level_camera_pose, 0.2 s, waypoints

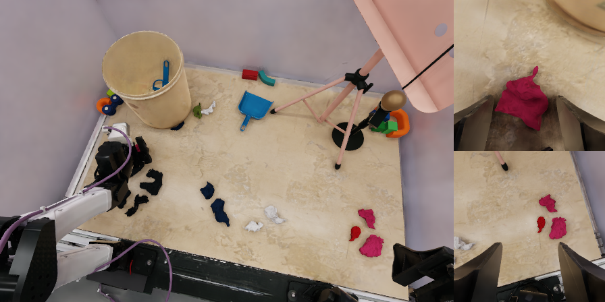R 350 437 -55, 36 58 73, 90 0 -44, 59. L -328 730 256, -13 57 81, 99 0 16, 67. Camera 751, 0 94 33, 100 0 0
R588609236536558573590500456059 L418682314487557581599500516067

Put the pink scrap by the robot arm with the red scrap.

R588609236537558573589499455060 L418682314487557581599500516000
